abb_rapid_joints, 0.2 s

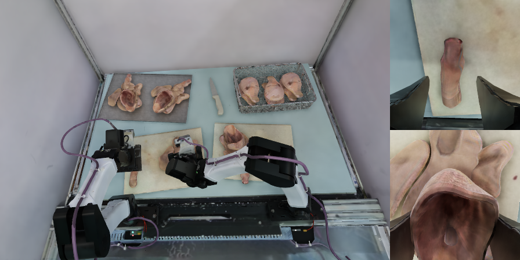R joints 76 116 65 -2 45 46, 213 101 28, 79 24 -56, 26 -96 -4, 76. L joints 3 57 28 -38 0 2, 187 316 49, 42 1 -91, 3 -100 0, 58. Camera -200 16 931, 53 4 -85, -2 -100 -6
T_ROB_R: MoveAbsJ [75.8,116.3,65.0,-2.1,44.7,45.5], vmax, fine, tool0;
T_ROB_R: g_MoveTo 76.3;
T_ROB_L: MoveAbsJ [3.4,56.6,28.5,-38.2,-0.1,2.4], vmax, fine, tool0;
T_ROB_L: g_MoveTo 57.6;

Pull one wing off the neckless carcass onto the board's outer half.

T_ROB_R: MoveAbsJ [74.9,117.2,64.1,-6.3,44.6,45.2], vmax, fine, tool0;
T_ROB_R: g_MoveTo 53.7;
T_ROB_L: MoveAbsJ [2.3,55.8,30.8,-41.8,-0.6,1.8], vmax, fine, tool0;
T_ROB_L: g_MoveTo 57.8;
